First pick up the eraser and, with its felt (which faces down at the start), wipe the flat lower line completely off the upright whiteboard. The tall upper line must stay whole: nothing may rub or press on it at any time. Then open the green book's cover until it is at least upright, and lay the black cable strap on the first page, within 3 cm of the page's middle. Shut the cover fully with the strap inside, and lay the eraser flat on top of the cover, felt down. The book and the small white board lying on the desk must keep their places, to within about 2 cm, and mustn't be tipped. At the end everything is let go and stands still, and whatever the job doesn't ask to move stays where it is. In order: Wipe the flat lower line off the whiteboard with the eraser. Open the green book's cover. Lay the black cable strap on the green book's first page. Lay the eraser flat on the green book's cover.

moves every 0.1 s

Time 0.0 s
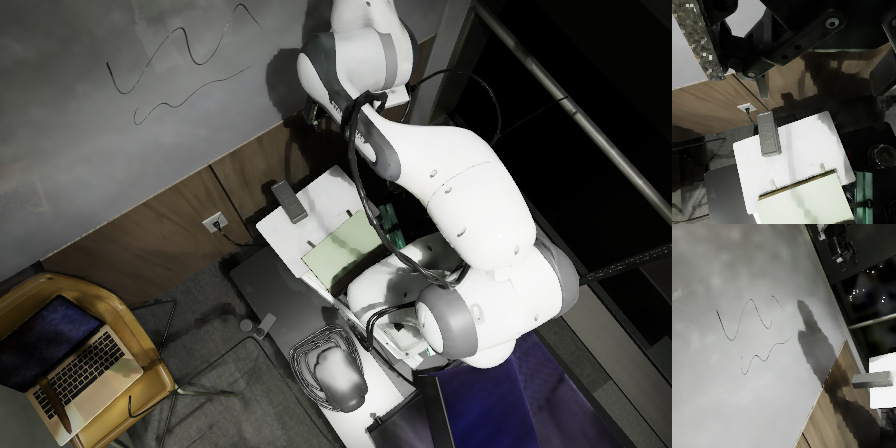C573 R500723374488598484409482461089e552655273

R494514498498499498500
R489527496495498496500
R484538495494497494500
R481544495493497493500
R479546496492497492500
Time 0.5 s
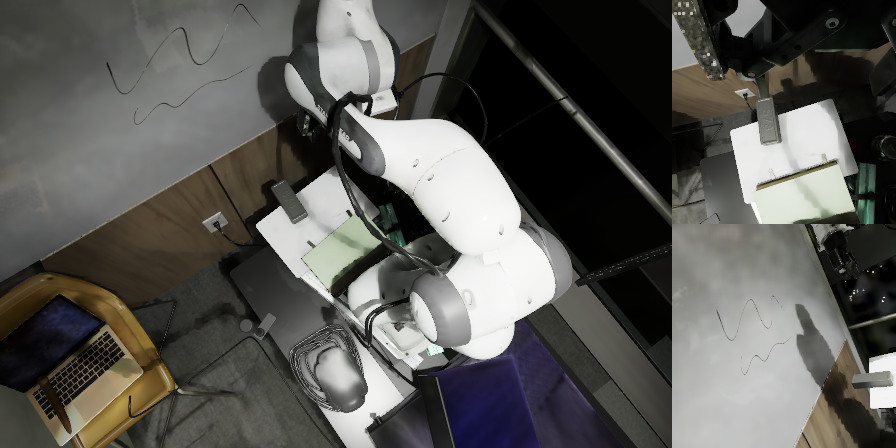C573 R496734371493597478410485459089e549654277

R480544496492498492500
R480544497493498492500
R479544497493498492500
R480542496493498493500
R480542495493498493500
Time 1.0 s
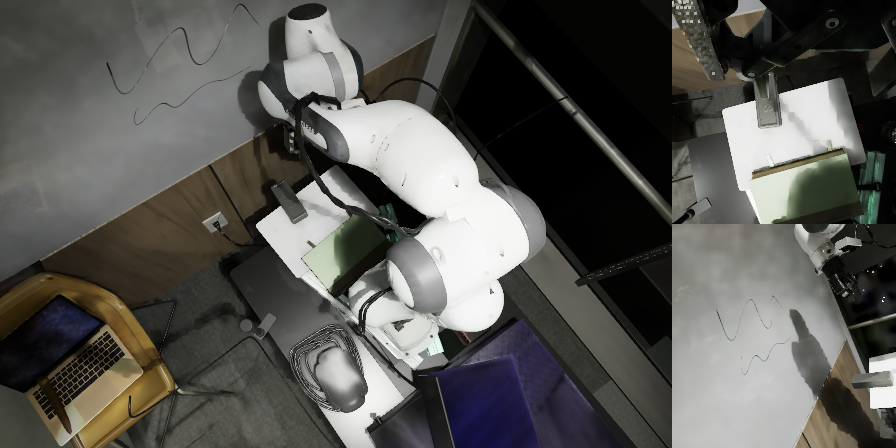C573 R490750369505595468411490456089e541651289

R479543495492498493500
R479542496492499493500
R478543496492499493500
R477542497492499493500
R476540499493499493500
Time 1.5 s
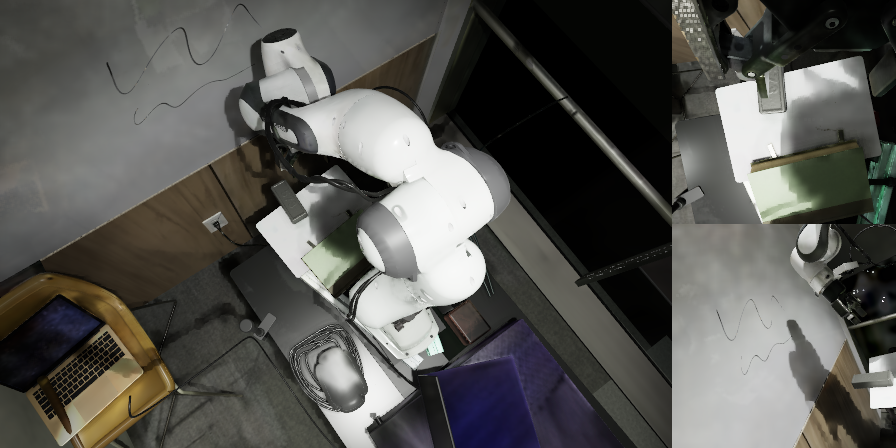C573 R484767366515590459412493453089e531651302

R475540499493498492500
R475541500492498492500
R475541500492499493500
R474542500492499493500
R475542500492499493500
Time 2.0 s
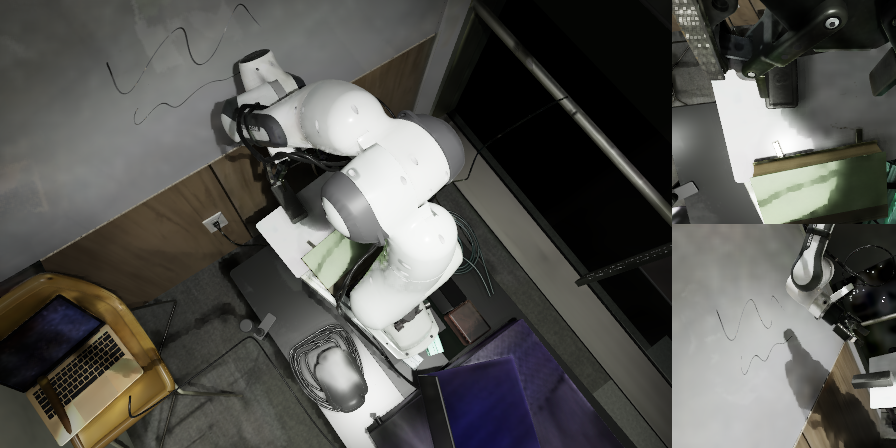C573 R478783363525584452414496449089e518656316

R476540500493499493500
R479529502495500494500
R481525502496500495500
R483520503496500496500
R485516502496500496500
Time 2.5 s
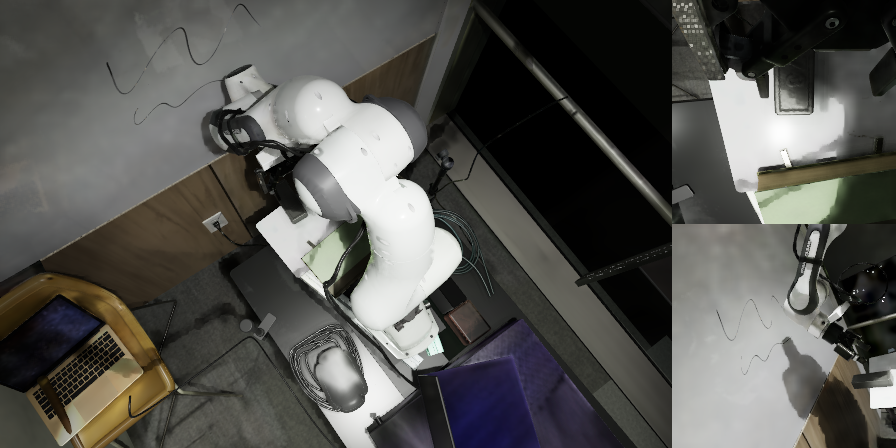C573 R473795362531579447415498447089e508662326

R486514501497501496500
R488511500497501497500
R489508500497501497500
R490506500497501497500
R491505499497501497500
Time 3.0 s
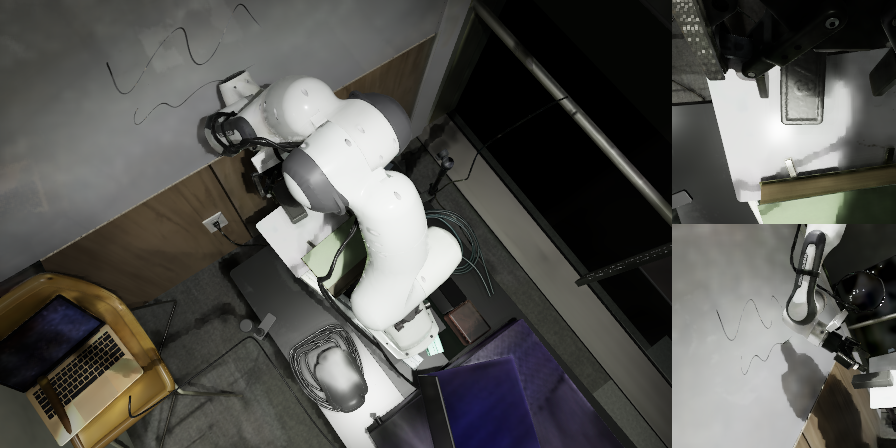C573 R470800362534577446416499446089e504666331

R491505499497501497500
R492503498497501497500
R493501498498502497500
R494498499498502497500
R495496499498502498500
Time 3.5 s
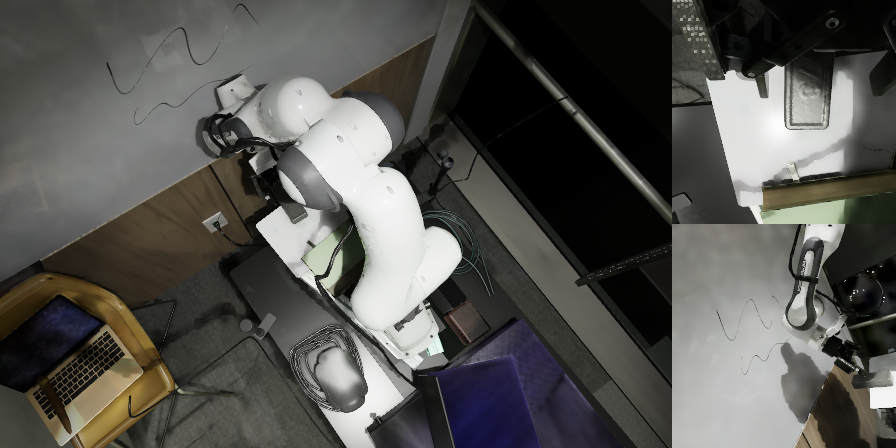C573 R469803362535576445416499445089e502668332

R496494499
R496494499
R496494499
R496496499
R497498500
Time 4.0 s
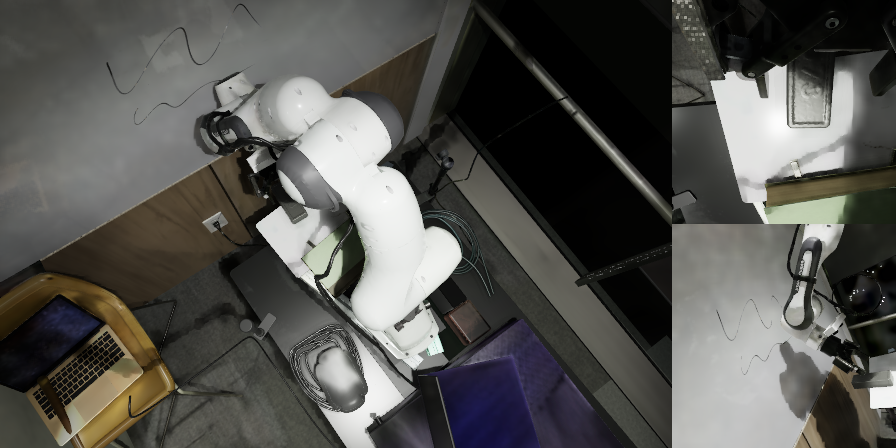C573 R468801362535575444416500446089e501669333

hold
hold
hold
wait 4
R501509499
R501517499
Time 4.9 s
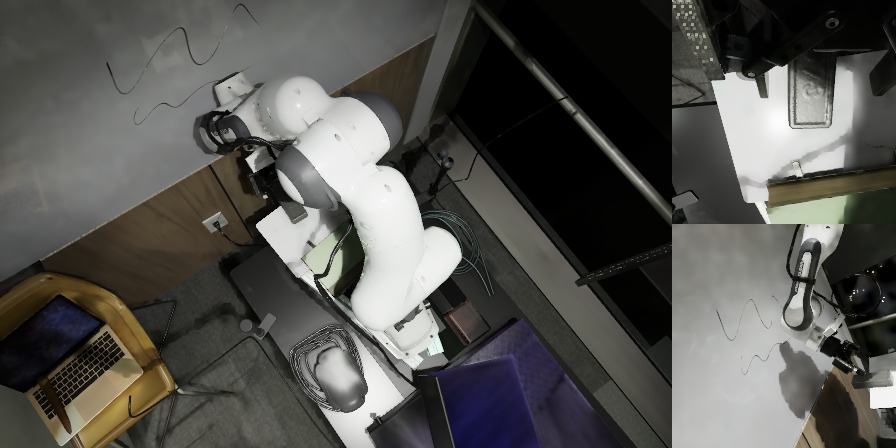C573 R468802362536574443415500447089e501669333

R501523499
R500521500
R499521501
R498519502
R498517503
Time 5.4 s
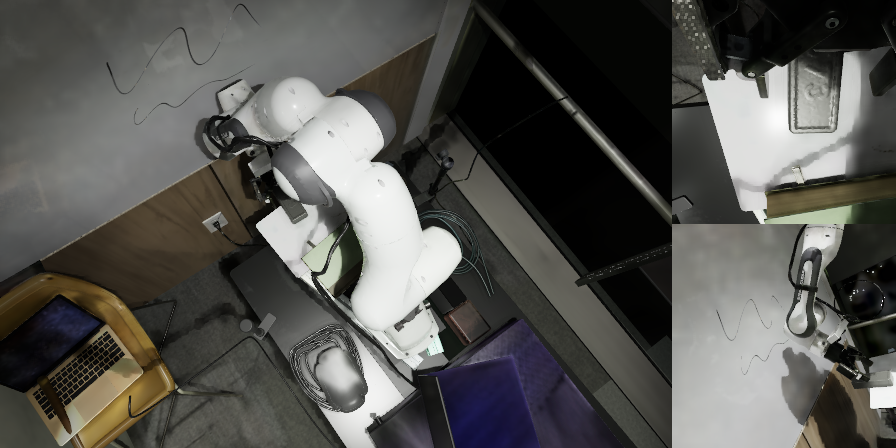C573 R469808361536573442415500447089e499672336

R498516504
R498515504
R498515503
R498515503
R498512503
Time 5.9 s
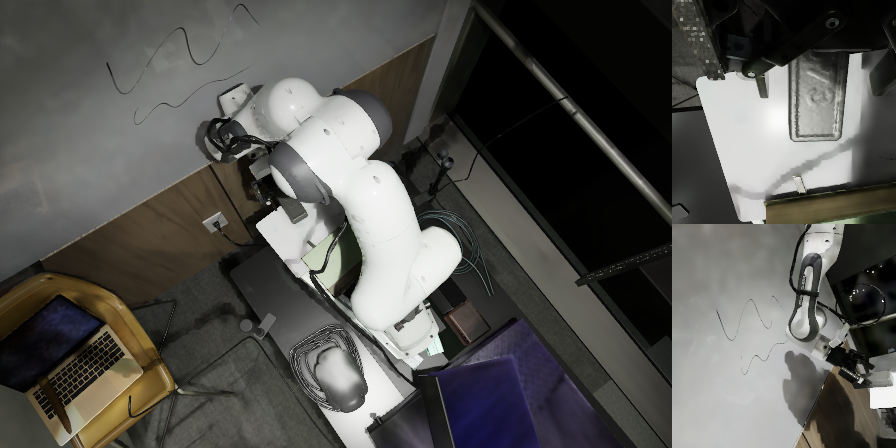C573 R469812361536573442415500447089e498674337

R498509503
R497507503
R497505503502499502500
R498504502
R500503501
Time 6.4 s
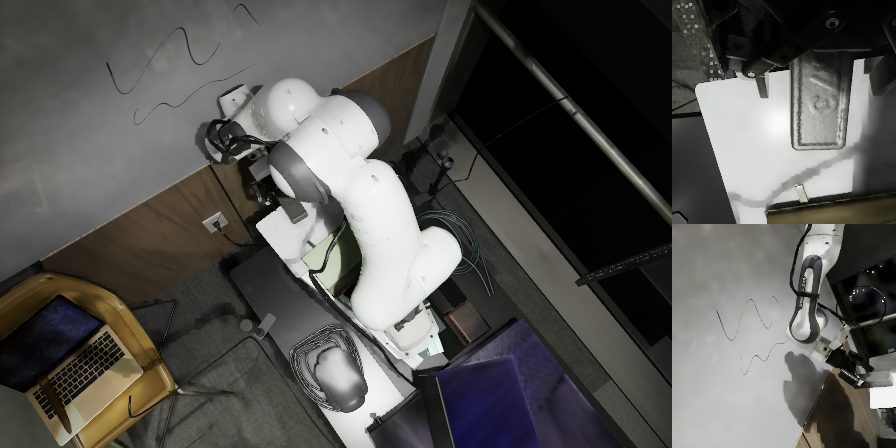C573 R468813362536574443415500447089e497675338

R501502500
R502501500
R502500499
R502500499
R502500499
R502500499
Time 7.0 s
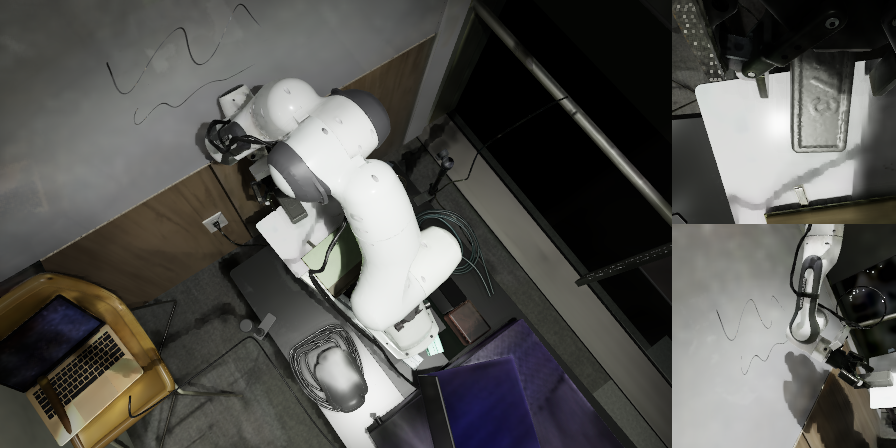C573 R468814362535574443415500447089e497675338

R502500499
hold
hold
hold
hold
R501499501500500500460
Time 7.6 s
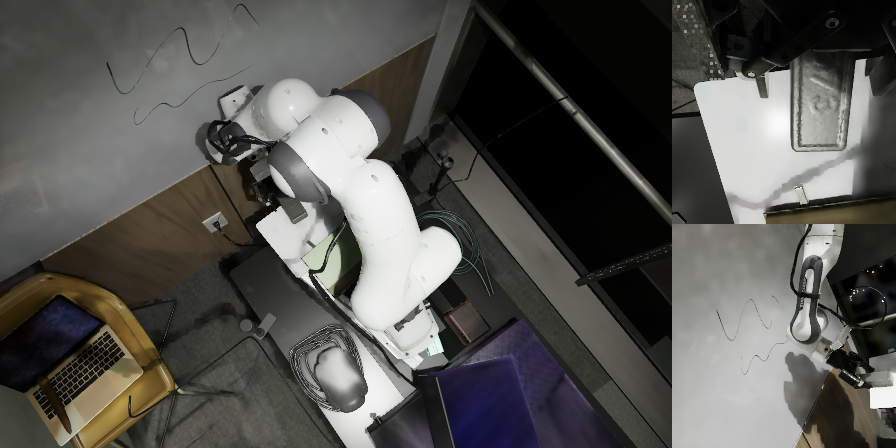C573 R468814361536574443416500446088e497675338

R501499501500500500460
R501499501500500500460
R501499501500500500460
R501499501500500500460
R501499501500500500460
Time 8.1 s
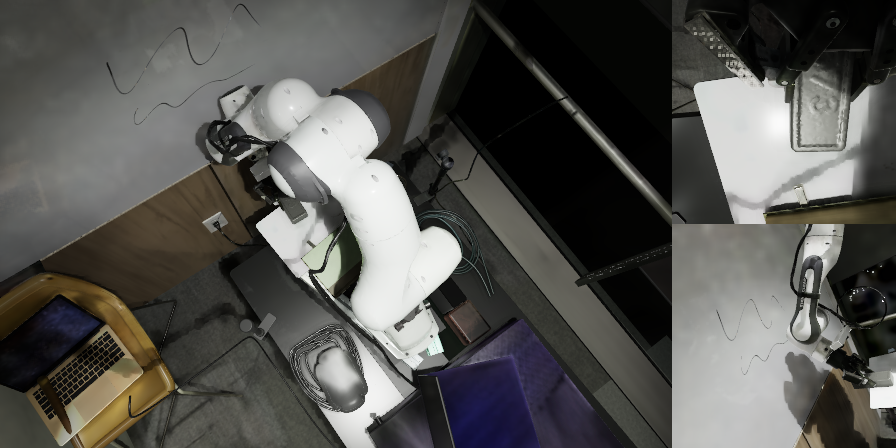C573 R468814361536574443416500446049e497675338

R501499501500500500460
R500499501500500500460
R500499500500500500460
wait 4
R499477503507497501490
R498455506513495502490
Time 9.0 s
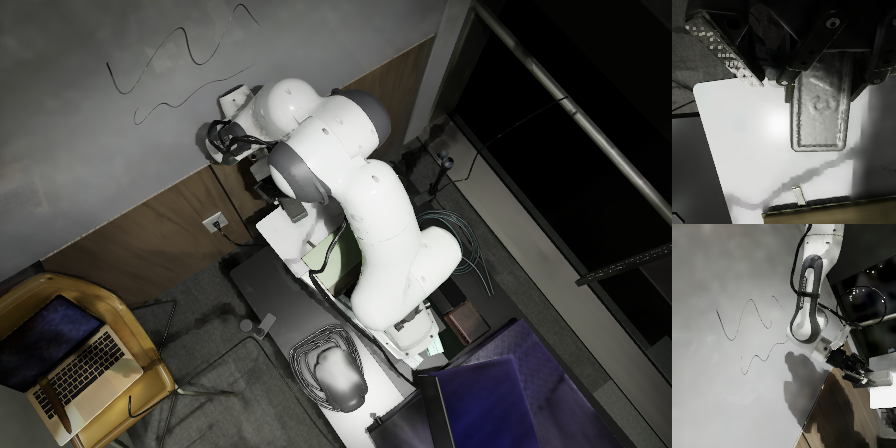C573 R468813363536576445416500445049e498673336

R497447512519493504490
R497445516523492504490
R499455520524493504490
R500467524524493504490
R500476529525493504490
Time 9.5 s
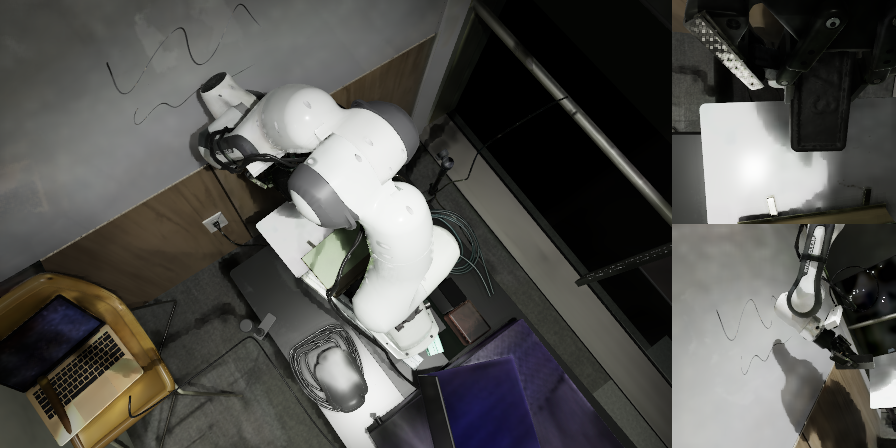C573 R465795372536589472423511437049e507661323

R499482533525493504490
R498483535525493505490
R497482535525493505490
R496481536525493505490
R496480535525493505490
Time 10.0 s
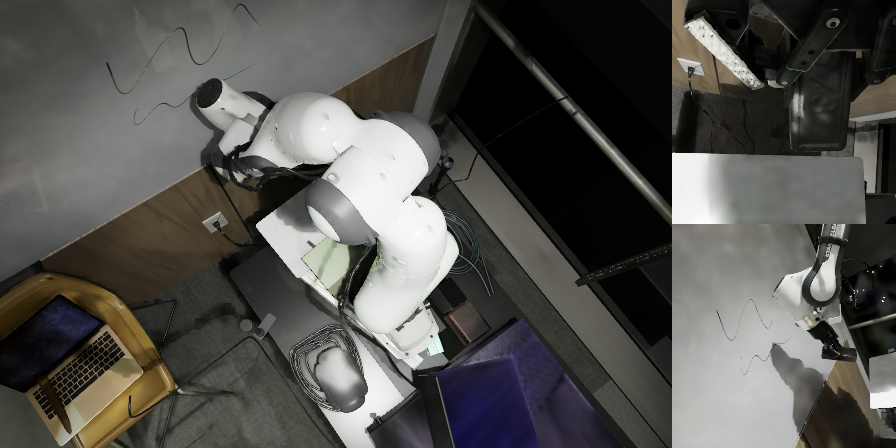C573 R464788388532595507430528434049e513657315

R495479535525492506490
R495479535524492506490
R495479535524492506490
R494480535524492506490
R494480535524492507490
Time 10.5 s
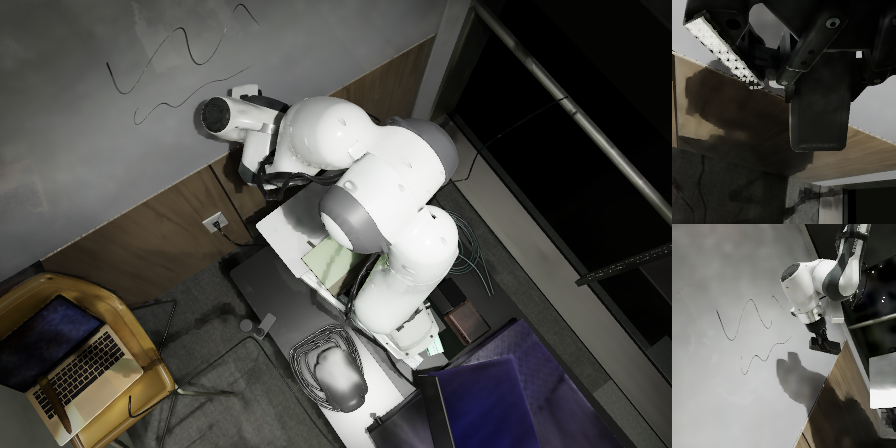C573 R462780403523588541437545437049e518654312

R493480535524492507490
R493480536523493507490
R493480537523493507490
R493480538523492507490
R493480540523492507490
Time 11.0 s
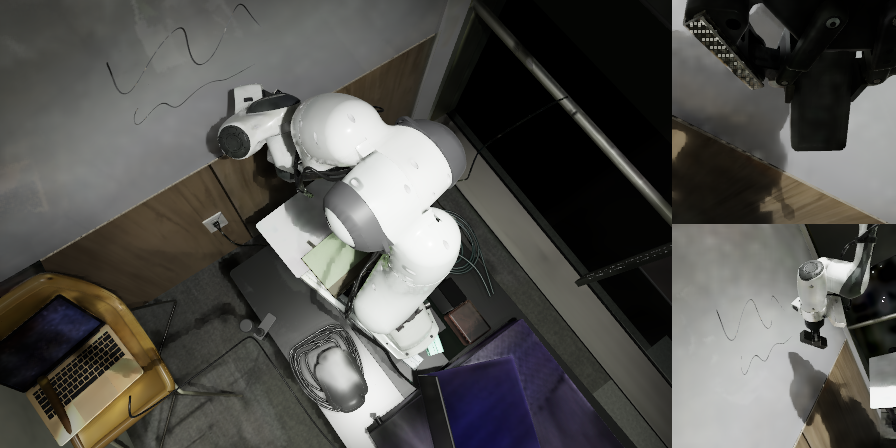C573 R460773417511572569441560446049e520654312

R491480541523492507490
R488480542522492508490
R484485542519493507490
R482490540515495506490
R482495537512497504490
